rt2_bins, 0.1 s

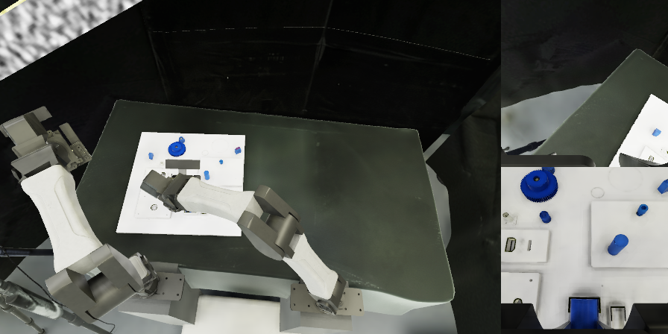R 247 170 38, 58 4 -81, 6 -100 0, 28. L 241 456 234, 56 48 -68, 66 -75 1, 72. Camera -118 -25 899, 51 2 -86, 7 -100 3

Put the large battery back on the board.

0 128 127 136 128 128 128 188 128 128 128 128 128 128 0
